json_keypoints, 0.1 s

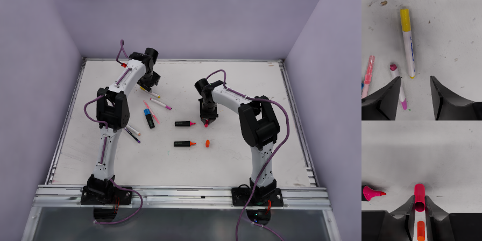R 339 -115 29, 15 0 -99, 0 -100 0, 15. L 512 153 68, 32 15 -93, 81 -55 19, 42. Camera -157 2 954, 48 1 -88, 1 -100 0
{"right": {"points": [321.6, -114.3, 148.1, 339.2, -97.4, 29.3, 339.3, -132.3, 29.4]}, "left": {"points": [473.5, 134.2, 179.8, 537.5, 135.6, 73.7, 486.7, 169.9, 61.8]}}

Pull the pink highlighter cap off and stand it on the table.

{"right": {"points": [321.6, -114.3, 148.1, 339.2, -104.8, 29.3, 339.3, -124.8, 29.4]}, "left": {"points": [477.7, 141.7, 177.0, 543.0, 148.7, 71.9, 490.8, 180.7, 60.1]}}
